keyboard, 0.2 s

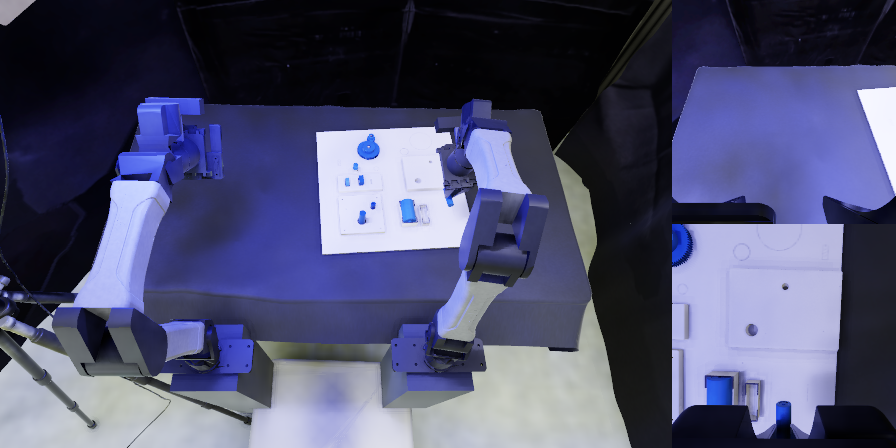R 272 821 517, -4 96 29, 100 1 9, 11. L -277 690 500, 0 67 74, 100 2 -1, 73. Camera 917, 0 88 47, 100 0 0

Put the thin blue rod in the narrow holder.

R> a16 f7 s1 k2 x11
